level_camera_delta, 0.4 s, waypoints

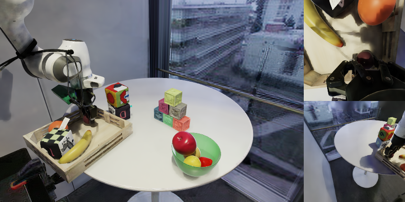R -285 457 666, -2 100 1, -72 -2 69, 53. Camera 483, 0 48 88, 100 0 0

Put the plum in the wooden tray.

R504501508499501498460
